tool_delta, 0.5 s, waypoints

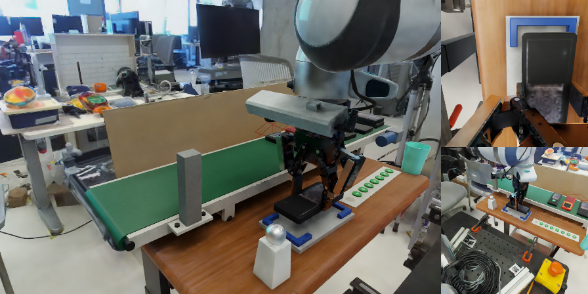R 153 250 412, 2 100 0, -62 1 78, 53. Camera 295, 1 37 93, 100 -2 0

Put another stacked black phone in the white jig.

R504494509499501503482
